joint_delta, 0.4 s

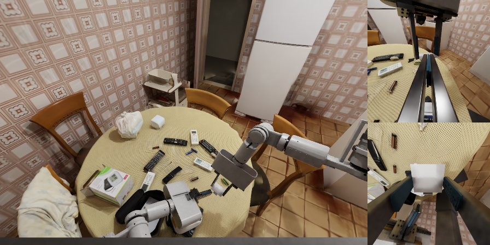R joints -28 74 13 -64 82 75 81, 397 -159 175, -14 31 -94, -62 -77 -16, 53. L joints -84 -98 150 -87 0 21 11, 367 -105 198, 42 -84 -34, -90 -44 -1, 0. Torso joints 425. Base. Camera 56 -1 879, 75 0 -66, 0 -100 0

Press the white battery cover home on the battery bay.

R497501505498497504631493 B500500500
